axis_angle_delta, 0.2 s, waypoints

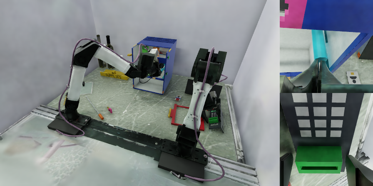R 249 -432 34, -3 -55 -84, -4 -84 55, 58. L 406 -80 187, 96 -22 -17, -16 -95 27, 0. Camera -447 -266 627, 77 29 -58, 35 -94 0

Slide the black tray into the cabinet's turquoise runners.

right position: 0.0 0.0 0.0; rotation: 1.00 0.06 0.02 0.1; gripper: 5.4
left position: 0.0 0.0 0.0
